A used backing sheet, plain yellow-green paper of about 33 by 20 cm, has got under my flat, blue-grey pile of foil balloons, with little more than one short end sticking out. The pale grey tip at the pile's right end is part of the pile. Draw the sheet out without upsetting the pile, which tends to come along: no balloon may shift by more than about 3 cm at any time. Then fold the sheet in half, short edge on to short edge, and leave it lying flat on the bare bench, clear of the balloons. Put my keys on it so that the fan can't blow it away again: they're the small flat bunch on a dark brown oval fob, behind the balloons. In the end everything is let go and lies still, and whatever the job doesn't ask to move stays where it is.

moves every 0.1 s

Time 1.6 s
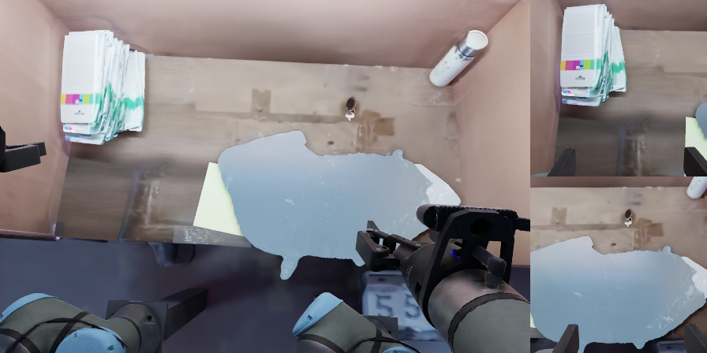C576 R549620266504587549600499493087 L398620300503587549600499496088

R501506503499500500500 L504506499499500500493
R501512506498499500500 L507512499498501500493
R503527512495498500500 L516525498495502501486
R504537517493498500500 L522533497493502501492
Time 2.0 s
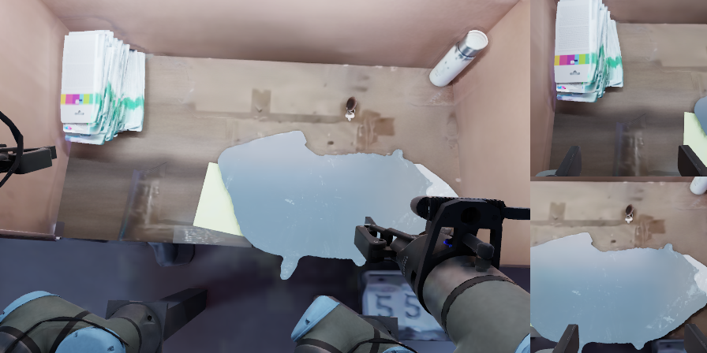C576 R550626269503589545600499495087 L402625299503589546600499494077

R506551523490497500500 L531546496491503501485
R507557526489496500500 L534554495490503501492
R507563528489496500500 L538559495489504502485
R507563529489496500500 L538559495488504502493
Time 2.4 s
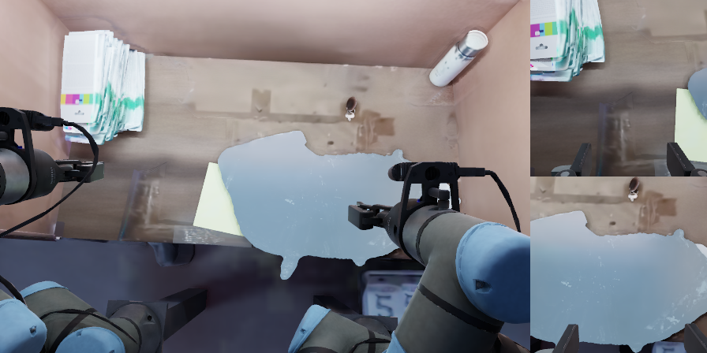C576 R552647279502594533600498499087 L415645297503594534600500490062

R507564529488496500500 L539558494488504502486
R508564529488496500500 L538559494488504501492
R507564529488496500500 L539559494488504501486
R507563529488496500500 L538559495488504501492
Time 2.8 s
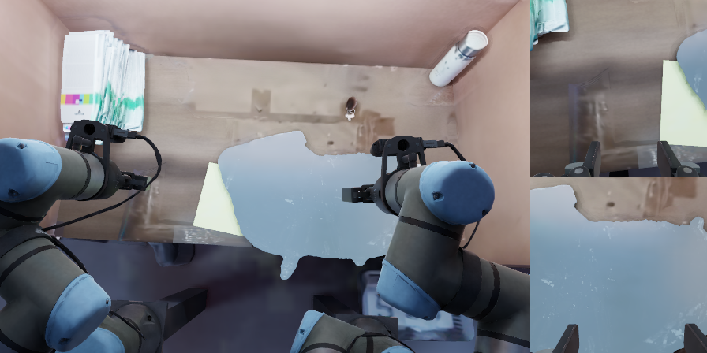C576 R555671290500598519600499505087 L429667295503598518599500485047

R507563528488496500500 L538558494489504502486
R507563528489496499500 L537558494489504502493
R506555524490496499500 L533551495490503502494
R505548521491497500500 L529544496491503501500
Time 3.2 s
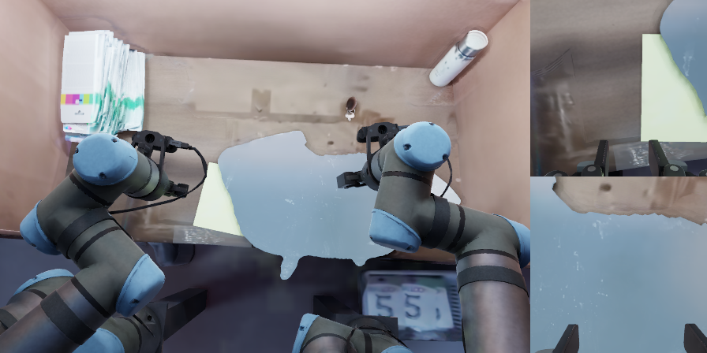C576 R558693299500600505600500509087 L442687293501600505598500480037

R504531516494498500500 L520530497494502501500
R503523512496498500500 L514522497496502500500
R501509506 L507510499
R501504503 L503505499
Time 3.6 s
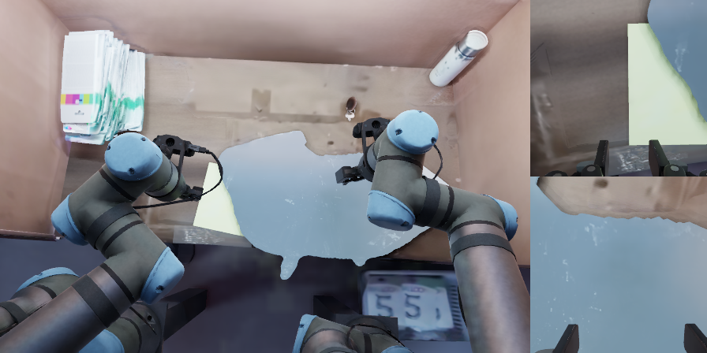C576 R559700303500600500599500511087 L446694292500600500598500479037

hold
hold
R500505501 L501507502
R500511501 L502514505
R500526500 L504531510
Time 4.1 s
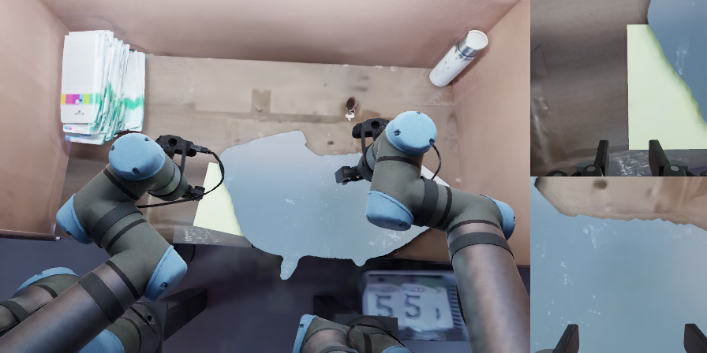C576 R559703303500600500599500512087 L447697294501600500598500478037

R500537499 L505542513
R500545499 L506551515
R500545499 L506551515500499501500
R500537499 L504545512
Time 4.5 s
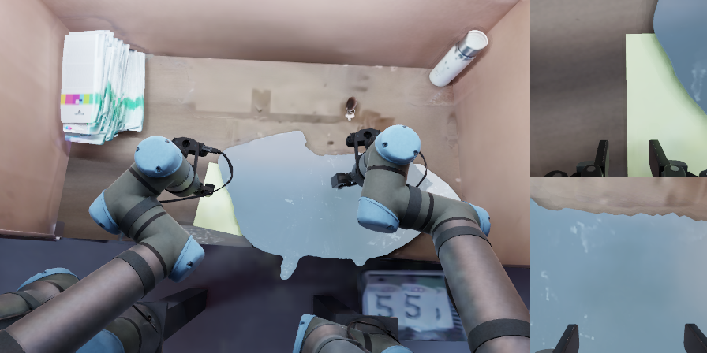C576 R559716303500600500599500512087 L449712298500600500598500479037

R500530499 L502537508
R500518499 L501523504
R500512499 L500514501
R500504499 L500505500
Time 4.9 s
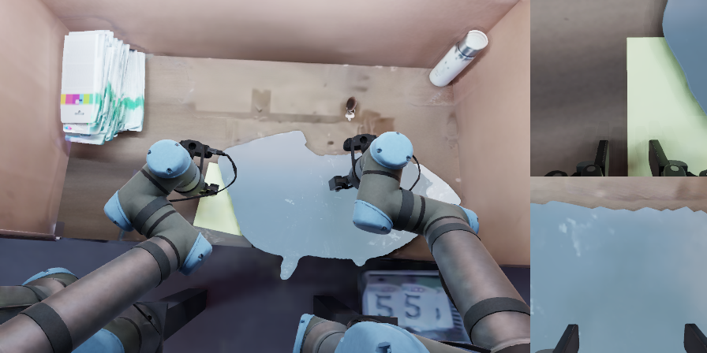C576 R559724303500600500599500512087 L450723301500600500598500479037

R500502499 L499502500
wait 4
R500502500 L500502500
R500503500 L500504499
R500504500 L501504499
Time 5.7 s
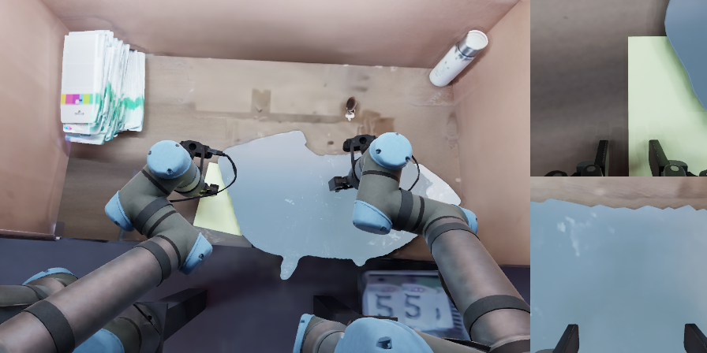C576 R559725303500600500599500512087 L450724300500600500598500479037

R500504500 L500503499
R500504500 L500503499500500500464
R500504500 L500503499500500500464
R500503500 L500502499500500500466
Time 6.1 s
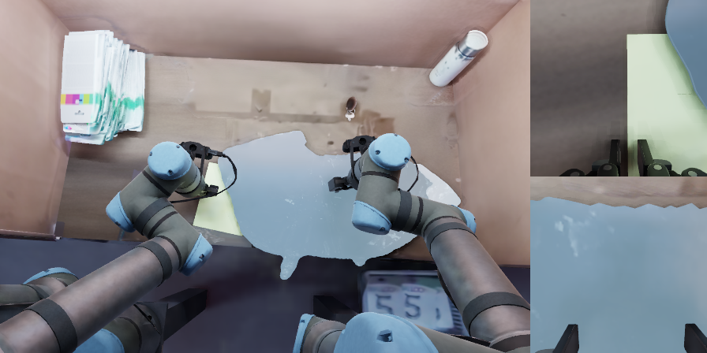C576 R559726303500600500599500512087 L450725300500600500598500479013

R500503500 L500501500500500500483
R500502500 L499501500499500500492
L499501500499500500492
L500500500500500500492
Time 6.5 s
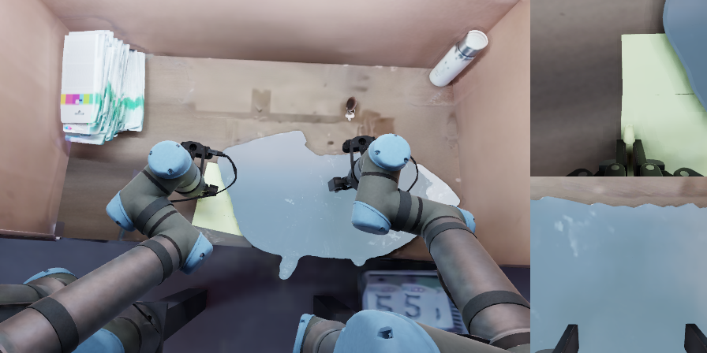C576 R559727303500600500599500512087 L450725300500600500598500479009

hold
hold
hold
hold
R500501500
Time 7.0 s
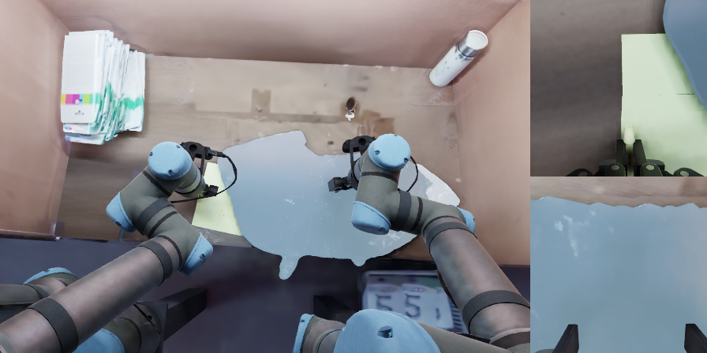C576 R559727303500600500599500512087 L450725300500600500598500479009

R500501500
R500501500 L498500500
L495500500
L490500500500499501492
L485500499
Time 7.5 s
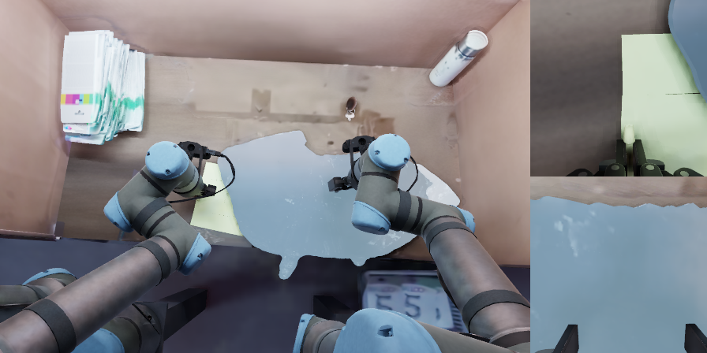C576 R559727303500600500599500512088 L448725300500600500598500480009

L481500499500498502492
L480499499500498502492
L480499500500498503492
L481500499500499503492
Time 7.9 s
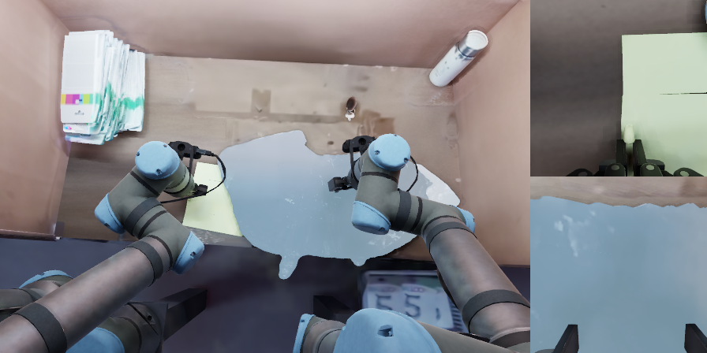C576 R559727303500600500599500512088 L442724300497600500598503482009

L481500499501499503492
L481500499
L480499500500498502492
L481500500500498502492
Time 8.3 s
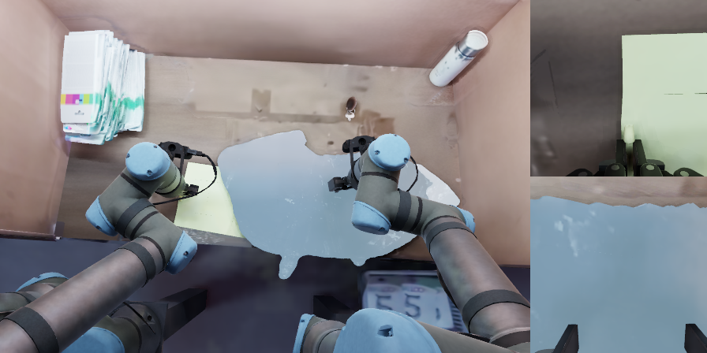C576 R559727303500600500599500512088 L435724300495600501598505483009

L481500499500498503492
L481499499
L481499499500499502492
L481499499500499502492
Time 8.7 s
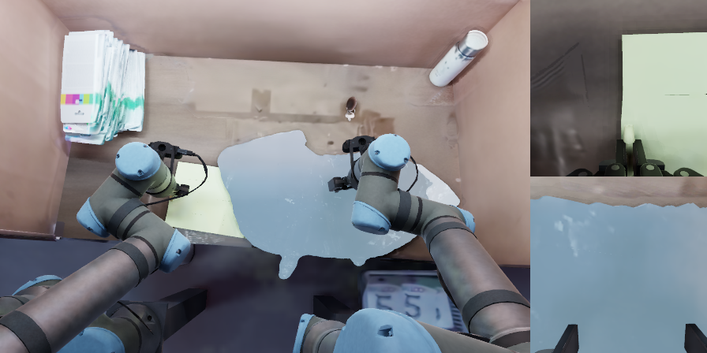C576 R559727303500600500599500512088 L429723300493600501599507485009

L481500499500499503492
L481500499
L481500499501499503492
L481500499
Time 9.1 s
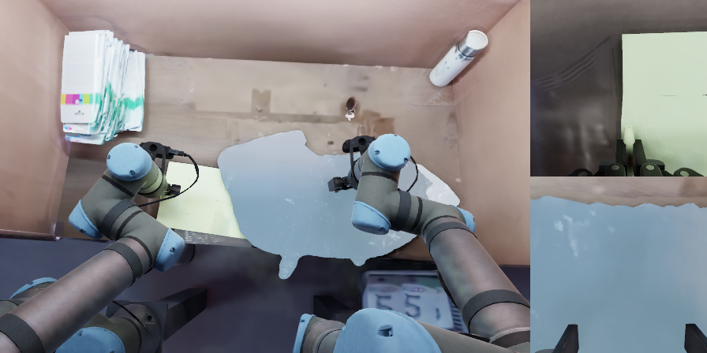C576 R559727303500600500599500512088 L422723300489599502598511486009

L481499500501499503492
L481500500
L482499499500499502492
L482500499500499502492
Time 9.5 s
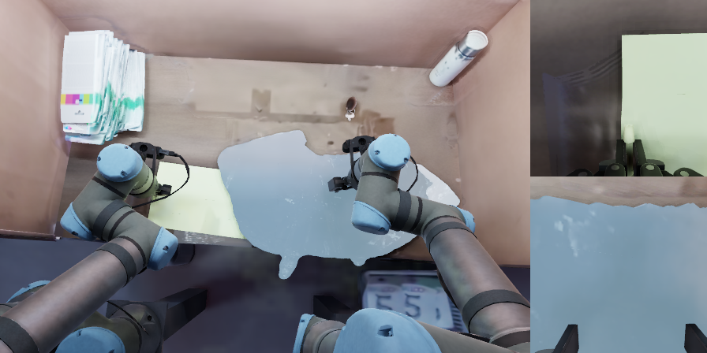C576 R559727303500600500599500512088 L416723300487599502598513487009

L482499499500498502492
L481500499500499502492
L477499499500499503492
L473499499500499504492
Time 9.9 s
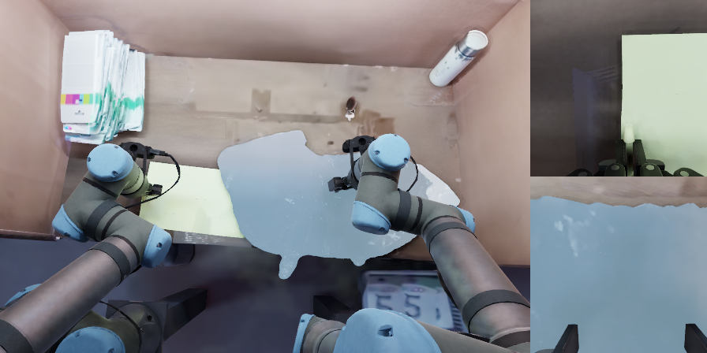C576 R559727303500600500599500512088 L409722300485599502598515488009

L465497499500498505492
L460496498500498505492
L455495498500499506492
L454496499501499506492
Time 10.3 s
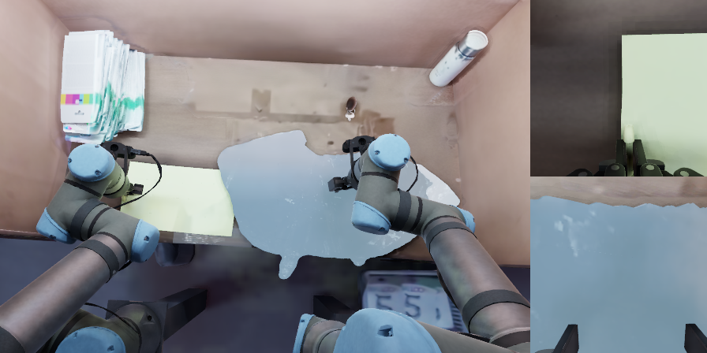C576 R559727303500600500599500512088 L393721300477597502597523491009

L453496499501498507492
L454496499501498506492
L455495499500498506492
L457496500500499506492
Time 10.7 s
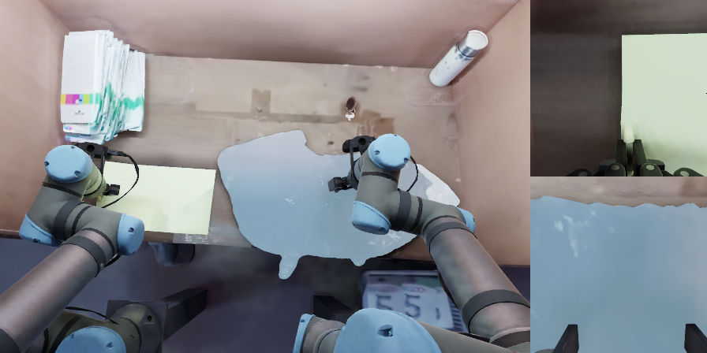C576 R559727303500600500599500512088 L376719300470595502595530493009

L468497500500499505492
L478498500500499503492
L490499500
L495500500
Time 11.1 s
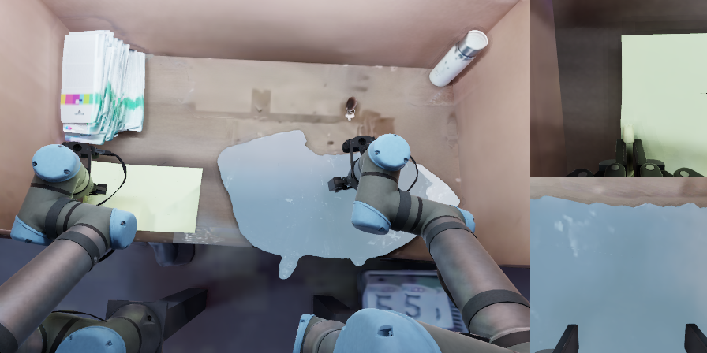C576 R559727303500600500599500512088 L369718300466594502594534494009

hold
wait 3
R499497499 L503493500500501501492
R499492499 L505485500500501502492
R500482502 L513468500501501504492
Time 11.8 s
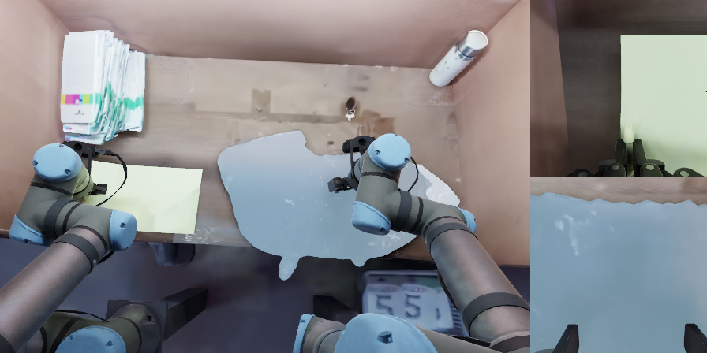C576 R559725302500600499599500512088 L370715300465593502593536493009

R501474507 L518456500501500506492
R501470519 L528449499501500507492
R500470528 L534450499501500507492
R501475542501501500493 L542456498501500507492
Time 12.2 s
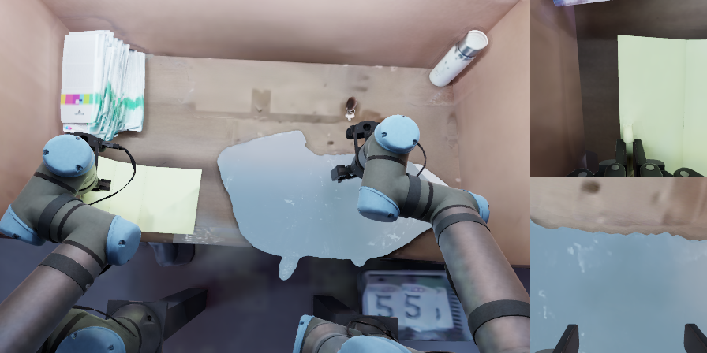C576 R560715310500600500599500512088 L380697299457590503590544494009

R501480547500503500493 L547461498501500507492
R501489553500505500486 L553470497500500505492
R500494553500507500492 L556475497500500504492
R501501554500509500485 L559486497
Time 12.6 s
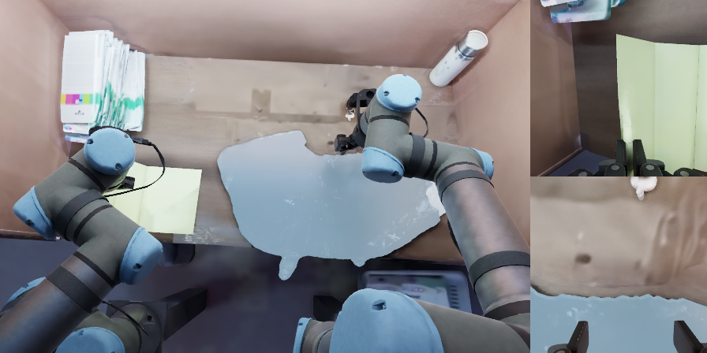C576 R560711329500600500600500505073 L400687298451587503587549494009

R501502555500510500492 L560492497
R501504555500510500487 L560504496
R501504555500509500495 L560509496
R500508549500507500495 L557520496
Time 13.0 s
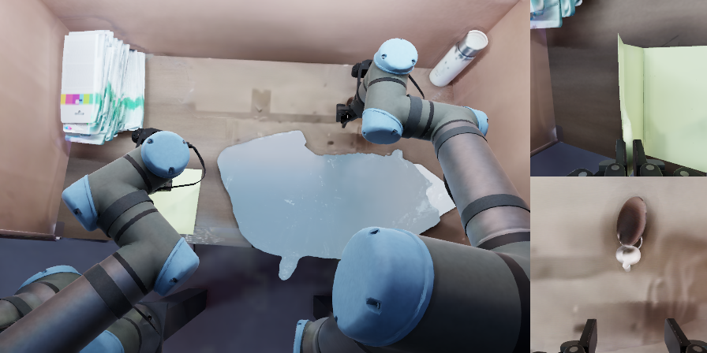C576 R562713349500600499600500493060 L421688297450587503586550494009

R500510545500506500500 L555526497
R500513536501503501500 L549536497
R500515531 L546540497
R499513520 L537545497
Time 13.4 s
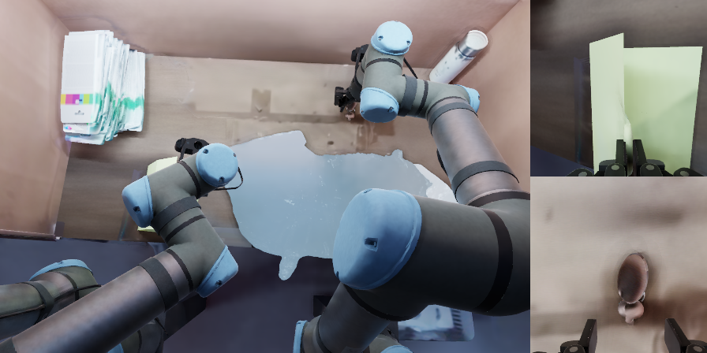C576 R562718361500600500599500489060 L440701295450587503587550494009

R500509515 L531548497
R499503507 L520544498
R499501504 L515539498
R498499501 L508529499
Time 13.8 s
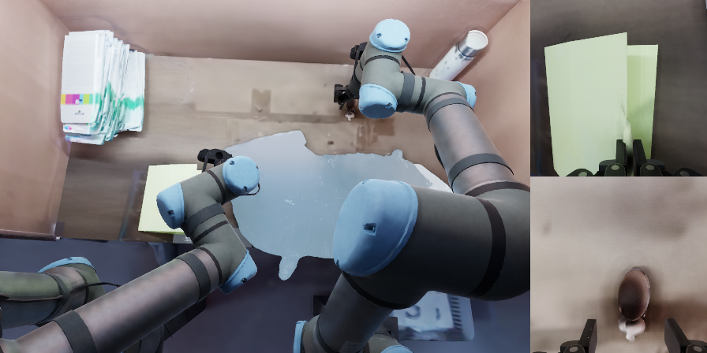C576 R562720364500600500599500489060 L447716295450587503587550494009

R499499501 L505523499
R499499501 L502514499
L501510499
L501505499
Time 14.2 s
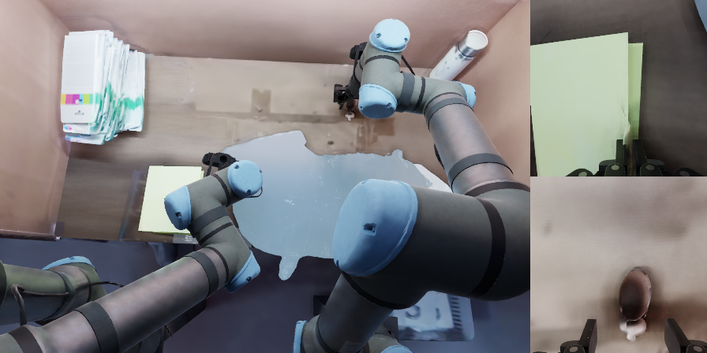C576 R562720364499600500599501489060 L448722295450587503586550494009

L500502500
hold
hold
R500501502 L500501500500500500518
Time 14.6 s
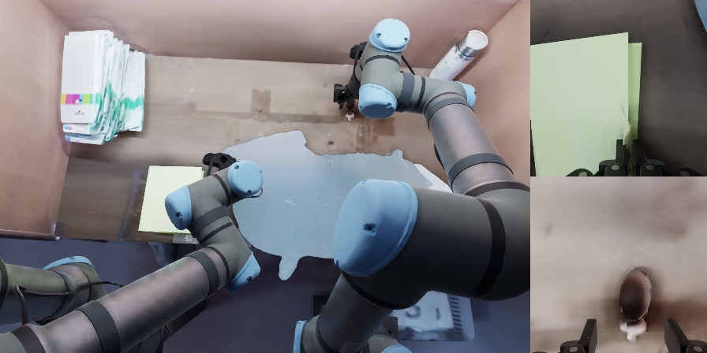C576 R562719364499600500599501489060 L448722295450587503586550494009

R500502503 L500502500500500500518
R501506504500499500500 L500502500500500500518
R501510505 L500501499500500500506
R502512506499498500500
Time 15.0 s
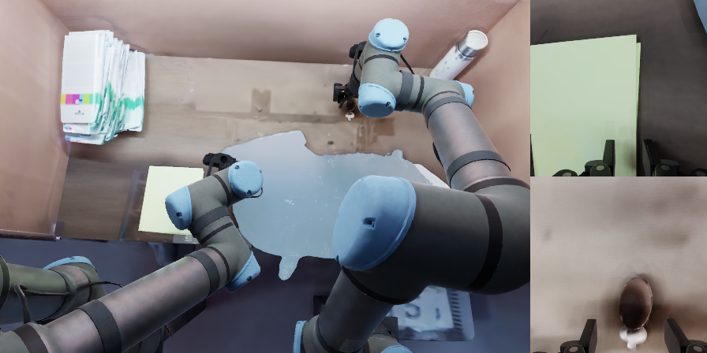C576 R562721366500600501599501490060 L448722295450587503586550494026

R502512507499498500500
R502509504
R502507503
R501504501
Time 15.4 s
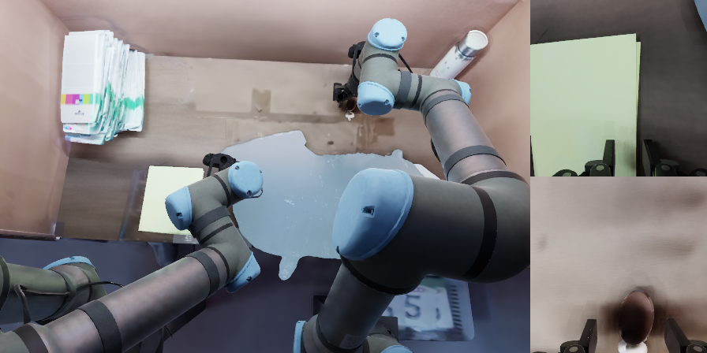C576 R563724367499600500600501491060 L448723295450587503586550494026

R501503500
R501502499
R501502499
R501502499
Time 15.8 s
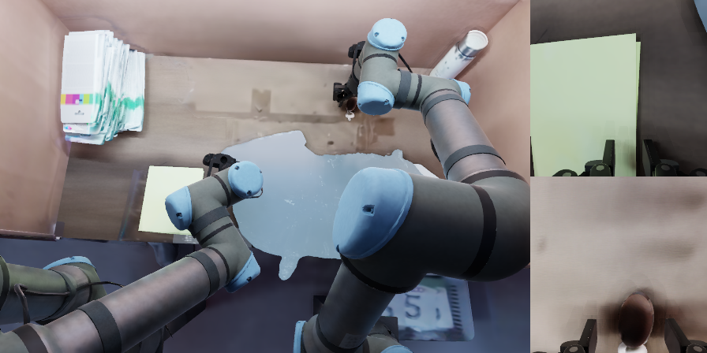C576 R563724368499600500600501491060 L448723295450587503587550494026

R501502499
hold
hold
hold
hold
